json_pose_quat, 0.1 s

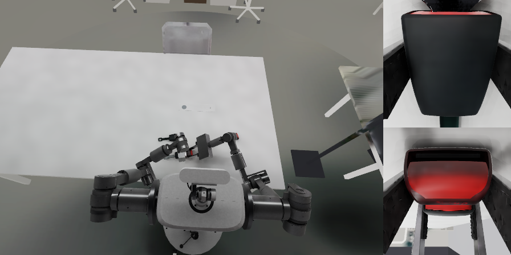R 394 58 24, -11 73 -68, -99 -17 -1, 50. L 383 120 17, 1 0 -100, -98 -19 -1, 50. Camera -109 40 1359, 47 1 -88, 5 -100 1
{"right": {"position": [0.394, 0.058, 0.024], "rotation": [0.264, -0.700, 0.589, 0.303], "gripper": 0.050}, "left": {"position": [0.383, 0.120, 0.017], "rotation": [0.004, -0.771, 0.637, -0.004], "gripper": 0.050}}

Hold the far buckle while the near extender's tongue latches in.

{"right": {"position": [0.393, 0.060, 0.025], "rotation": [0.263, -0.702, 0.586, 0.306], "gripper": 0.068}, "left": {"position": [0.383, 0.118, 0.016], "rotation": [0.000, -0.770, 0.638, -0.003], "gripper": 0.068}}
